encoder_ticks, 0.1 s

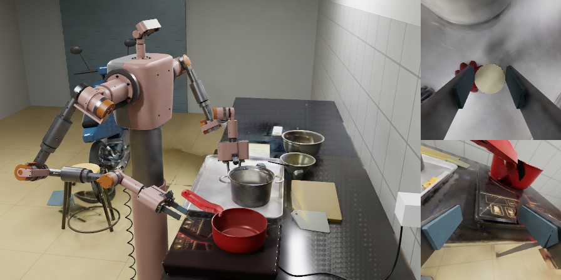R joints 61 -70 -81 -120 10 24 -6, 372 -427 82, 93 -3 -36, 8 -95 29, 78. L joints -119 -98 150 -94 -21 100 -8, 439 33 50, 12 -20 -97, -86 -50 0, 42. Camera 944 -1677 874, -32 88 -34, 94 34 0
2742,1248,1122,677,2167,2324,1976,78,694,933,3760,978,1806,3191,1956,42

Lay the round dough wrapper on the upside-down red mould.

2742,1248,1122,677,2167,2324,1976,77,694,944,3753,971,1804,3182,1966,40
